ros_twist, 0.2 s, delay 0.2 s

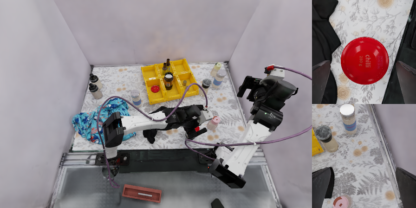R 228 -409 367, 90 -23 -36, -25 -97 -1, 88. L 135 -168 151, 19 -66 -73, -96 -27 0, 90. Camera -188 19 949, 51 2 -86, -1 -100 -3

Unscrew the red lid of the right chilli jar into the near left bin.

right_twist: {linear: {x: -0.003, y: -0.001, z: 0.005}, angular: {x: -0.02, y: -0.01, z: 0.00}}
right_gripper: {position: 0.089}
left_twist: {linear: {x: 0.000, y: 0.001, z: 0.005}, angular: {x: 0.00, y: 0.00, z: 0.00}}
left_gripper: {position: 0.089}
